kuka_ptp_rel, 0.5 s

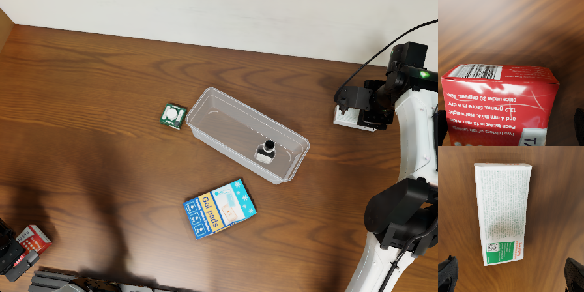R joints -8 143 135 -64 5 -94, 551 -342 93, 28 -13 -95, 95 -8 29, 74. L joints 68 93 47 -42 -4 -79, 80 500 34, -6 8 -99, 54 84 4, 89. Camera 156 13 777, 33 4 -94, 13 -99 1

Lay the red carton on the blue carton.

R: GRIP(74.1)
L: PTP_REL {A1 0.15, A2 0.21, A3 0.29, A4 -0.18, A5 0.19, A6 -0.01}
L: GRIP(89.2)
